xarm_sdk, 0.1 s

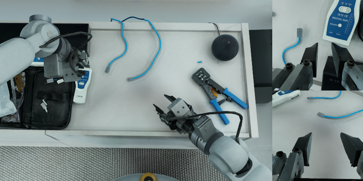R 391 -29 107, 61 55 -57, 67 -75 0, 47. L 520 230 72, 8 -24 -97, -6 97 -25, 23. Camera 156 47 1091, 27 0 -96, 2 -100 0
right.set_servo_cartesian([391.3, -29.3, 106.7, -179.8, -55.3, 41.6])
right.set_gripper_position(409)
left.set_servo_cartesian([520.3, 230.4, 72.4, -165.5, 3.7, -175.2])
left.set_gripper_position(203)

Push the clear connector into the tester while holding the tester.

right.set_servo_cartesian([395.6, 0.9, 99.8, -179.9, -55.2, 43.9])
right.set_gripper_position(362)
left.set_servo_cartesian([525.0, 219.7, 71.0, -163.6, 4.1, -178.0])
left.set_gripper_position(189)
